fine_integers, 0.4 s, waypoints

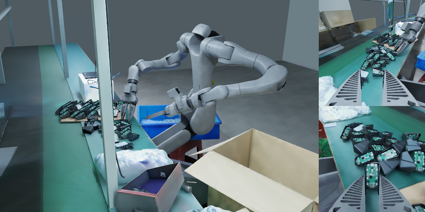R 413 -199 25, 35 54 -76, 84 -54 1, 36. L 359 155 172, 60 -66 -46, -78 -61 -13, 63. Camera 883 1682 818, -33 -88 -34, -94 35 0
41287,-19878,2466,-23495,-12876,-8629,3589,35886,15542,17224,21346,-11401,13859,6292

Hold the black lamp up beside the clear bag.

40376,-20751,7841,-23479,-12853,-8580,2735,35917,15578,17244,21357,-11391,13865,6352
